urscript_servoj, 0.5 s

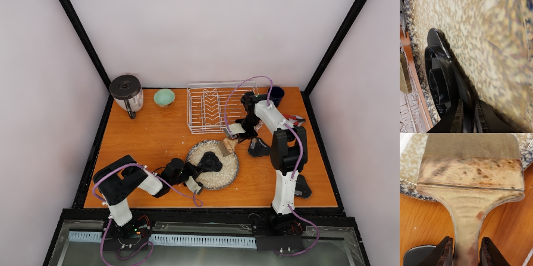R joints 10 117 98 -74 -17 -101, 365 -184 93, -11 27 -96, 93 37 0, 18. L joints -47 103 24 47 9 95, 246 1 19, 45 -72 -52, -28 44 -85, 8. Camera -155 -12 967, 54 1 -84, -1 -100 -2
servoj([0.1693, 2.0497, 1.7136, -1.2894, -0.2883, -1.7645]) # right
rq_move(202) # right
servoj([-0.8284, 1.7892, 0.4230, 0.8172, 0.1642, 1.6659]) # left
rq_move(231) # left

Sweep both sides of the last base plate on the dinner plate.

servoj([0.3543, 2.0474, 1.6720, -1.2762, -0.2880, -1.7598]) # right
rq_move(255) # right
servoj([-0.8281, 1.7866, 0.4284, 0.8231, 0.1649, 1.6661]) # left
rq_move(240) # left
